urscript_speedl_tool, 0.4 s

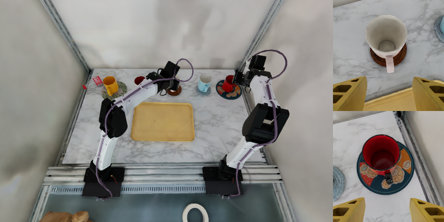R 436 660 589, 18 78 60, 96 -1 -28, 45. L 33 673 583, 21 73 65, 95 0 -32, 45. Camera 852, 1 86 50, 100 -1 0

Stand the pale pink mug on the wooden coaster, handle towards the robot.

speedl(in_tool([0.000, 0.000, 0.000, 0.00, 0.00, 0.00]), a=5) # right
rq_move(128) # right
speedl(in_tool([0.004, 0.003, -0.002, -0.01, 0.02, 0.00]), a=5) # left
rq_move(128) # left
